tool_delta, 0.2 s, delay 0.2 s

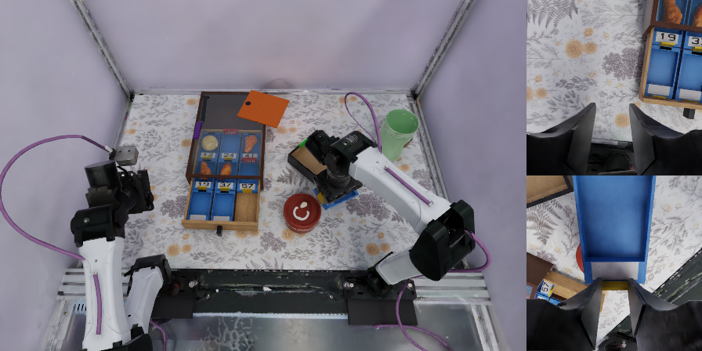R 157 797 388, 16 97 18, 45 9 -89, 30. L -332 746 363, -5 71 71, 100 -1 8, 38. Camera 966, -2 87 49, 100 2 0

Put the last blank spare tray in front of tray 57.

R431461479518485464470 L500500500500500500500
